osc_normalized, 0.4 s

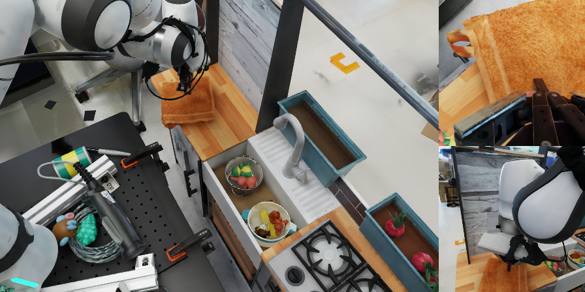R 525 356 195, -1 1 -100, 58 81 0, 0. Camera 271 -357 1080, 24 47 -85, 89 -46 0

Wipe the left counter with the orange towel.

[0.001, -0.005, 0.000, 0.006, 0.008, -0.005, 0.99]
